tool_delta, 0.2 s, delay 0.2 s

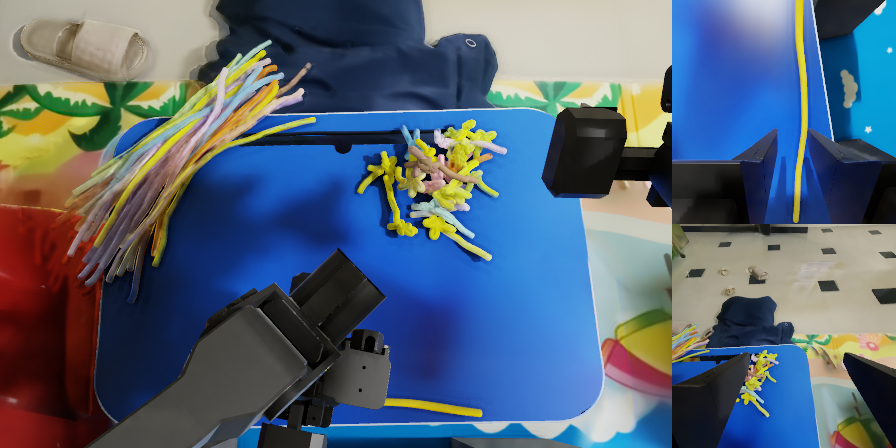R 243 433 210, 1 65 76, 100 2 -2, 86. L -19 658 13, 22 97 -6, -18 -2 -98, 26. Camera 716, -1 96 27, 100 1 0

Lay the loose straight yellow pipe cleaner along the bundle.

R500500500500500500500 L507507502500501500499
